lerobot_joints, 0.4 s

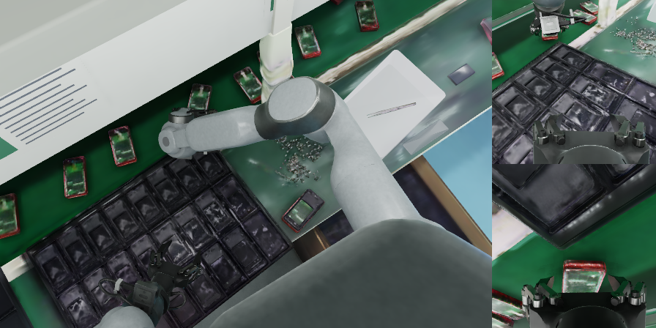R joints 11 77 -93 56 -31 -19 -55, 675 -173 -4, 54 -35 -77, 55 83 0, 86. L joints 6 -27 79 -129 -64 17 -32, 306 47 113, 47 -53 -71, -74 -67 0, 74. Camera 114 -9 1080, 29 -17 -94, -51 -86 0
{"right_j1.pos": 10.9, "right_j2.pos": 76.5, "right_j3.pos": -92.9, "right_j4.pos": 56.1, "right_j5.pos": -31.2, "right_j6.pos": -19.2, "right_j7.pos": -54.6, "right_grip.pos": 96, "left_j1.pos": 6.3, "left_j2.pos": -27.1, "left_j3.pos": 78.7, "left_j4.pos": -129.3, "left_j5.pos": -63.6, "left_j6.pos": 17.2, "left_j7.pos": -31.7, "left_grip.pos": 83}

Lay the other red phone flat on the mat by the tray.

{"right_j1.pos": 10.9, "right_j2.pos": 76.5, "right_j3.pos": -92.7, "right_j4.pos": 56.1, "right_j5.pos": -31.2, "right_j6.pos": -19.2, "right_j7.pos": -54.6, "right_grip.pos": 50, "left_j1.pos": 6.3, "left_j2.pos": -27.1, "left_j3.pos": 78.7, "left_j4.pos": -129.3, "left_j5.pos": -63.6, "left_j6.pos": 17.2, "left_j7.pos": -31.7, "left_grip.pos": 85}
